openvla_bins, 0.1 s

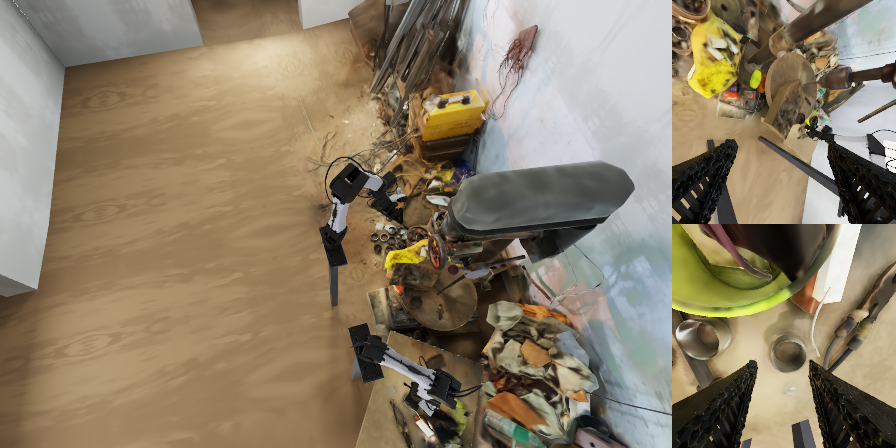R 379 841 1583, 9 63 77, -66 62 -42, 57. L 280 -23 1546, 56 72 41, 33 27 -91, 94. Camera 1599, 0 -50 -87

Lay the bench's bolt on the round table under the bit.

132 119 134 132 126 120 152 130 134 138 120 129 126 255
